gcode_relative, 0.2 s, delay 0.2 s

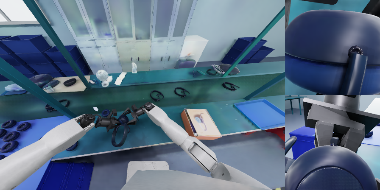R 408 199 210, -50 87 1, 87 50 0, 80. L 388 235 187, 20 -70 -68, -85 -47 23, 13. Base. Camera 160 62 775, 65 1 -76, 0 -100 -1

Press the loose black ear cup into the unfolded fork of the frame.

T1 G91 G1 X-3.9 Y3.8 Z-4.6 A0.7 B-0.9 C1.2 S39.2
T2 G91 G1 X-0.1 Y0.0 Z-0.8 A-0.1 B0.0 C0.0 S0.0
